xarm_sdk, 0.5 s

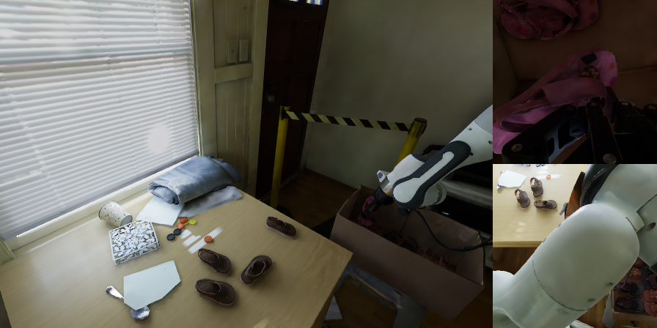R 576 -171 31, 28 9 -95, -22 97 3, 12. Camera 176 702 754, 73 -45 -52, -51 -86 3
arm.set_servo_cartesian([576.2, -170.8, 31.3, 178.1, 17.3, -167.8])
arm.set_gripper_position(112)

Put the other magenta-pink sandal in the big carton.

arm.set_servo_cartesian([590.3, -173.5, 0.0, 180.4, 18.4, -165.1])
arm.set_gripper_position(4)
